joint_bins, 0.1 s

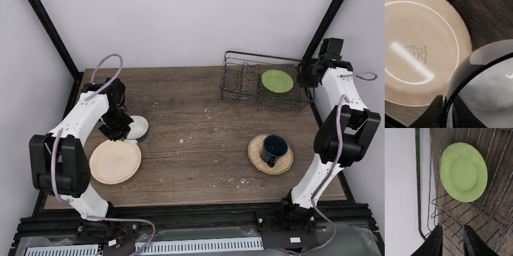R joints -16 109 97 -37 -11 79, 502 -423 205, 68 -1 -73, -73 2 -68, 17. L joints -7 95 77 -72 2 -55, 288 260 122, 0 -2 -100, 73 -68 1, 7. Camera -152 34 860, 54 -3 -84, -5 -100 1

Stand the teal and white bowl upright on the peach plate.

128 128 128 128 128 128 53 136 120 120 127 129 136 0
